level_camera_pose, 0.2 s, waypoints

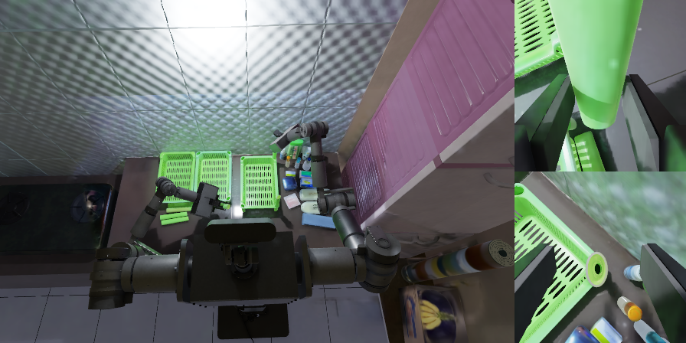R 92 1185 780, -33 87 38, 71 -4 70, 42. L -165 1299 489, 67 74 4, -27 29 -92, 23. Camera 1419, 0 89 46, 100 0 0
R523796445467587538571496570042 L459825372567574504473529408023

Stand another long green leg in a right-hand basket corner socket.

L468820368579562503491516402020
